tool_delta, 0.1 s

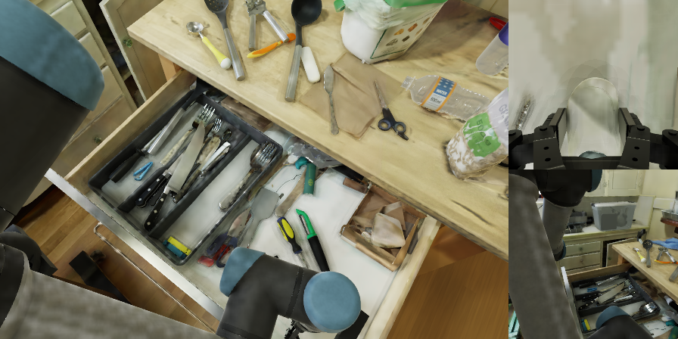R 110 757 41, 0 100 0, -62 0 -79, 45. Camera 612, 0 89 45, 100 -1 0

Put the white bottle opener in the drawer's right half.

R509504504500500496460
